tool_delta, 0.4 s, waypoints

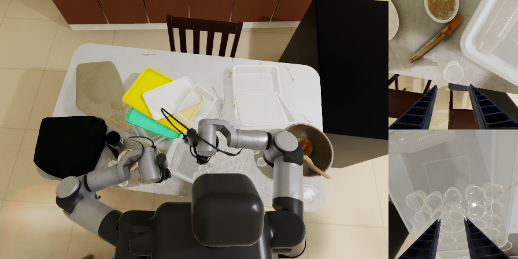R 64 1086 240, 0 100 -1, 52 1 85, 41. L -162 1113 143, 0 100 0, 99 0 11, 57. Camera 1204, 0 95 32, 100 0 0

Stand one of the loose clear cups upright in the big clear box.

R548480524499501504499 L500500500500500500499
